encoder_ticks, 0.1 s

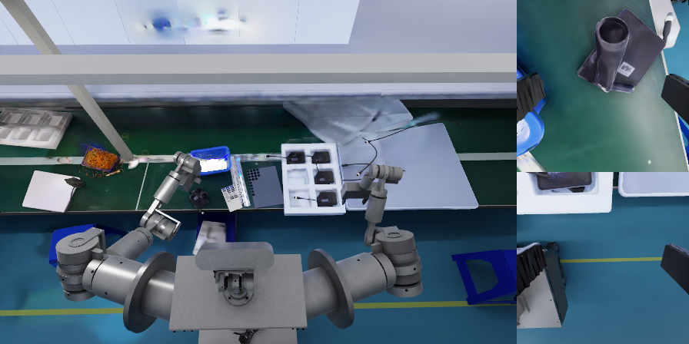R joints 120 -59 -71 -101 9 141 -8, 406 -543 255, -4 -3 -100, -1 -100 3, 96. L joints 42 89 -73 -49 -12 98 83, 572 293 119, -3 -9 -100, -92 38 -1, 95. Camera -142 -40 1563, 49 -2 -87, -1 -100 1
3413,1376,1242,896,2153,3648,1962,96,2529,3065,1217,1486,1913,3161,2994,95

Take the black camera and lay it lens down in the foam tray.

3413,1376,1242,896,2153,3648,1962,96,2531,3070,1228,1492,1917,3158,3001,96
